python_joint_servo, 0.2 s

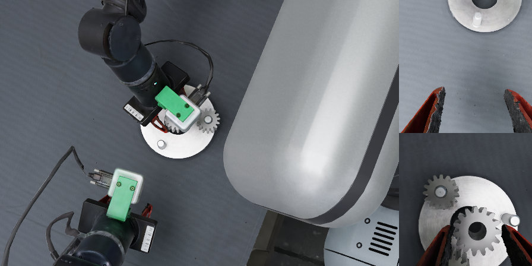R joints 20 162 -76 3 -81 -76, 294 -34 65, -43 16 -89, 36 93 0, 42. L joints -20 129 -43 24 61 -1, 303 131 110, 4 -47 -88, -100 -7 0, 51. Camera 189 119 960, 6 -16 -99, -93 -36 0
right.servo_j([0.341, 2.819, -1.326, 0.061, -1.410, -1.319])
right.gripper.move(0.042)
left.servo_j([-0.346, 2.253, -0.754, 0.416, 1.057, -0.019])
left.gripper.move(0.051)

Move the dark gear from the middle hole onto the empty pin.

right.servo_j([0.372, 2.827, -1.323, 0.087, -1.413, -1.307])
right.gripper.move(0.030)
